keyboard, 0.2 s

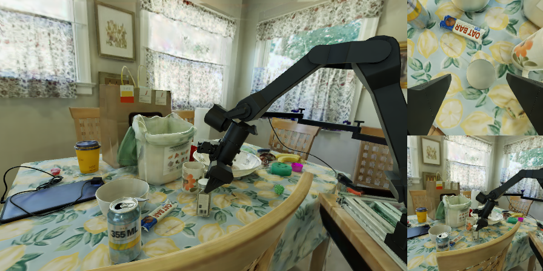R 30 251 505, -42 91 2, 5 0 100, 84. Camera 356, 1 21 98, 100 -7 0

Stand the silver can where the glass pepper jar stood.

> d2 r12 z2
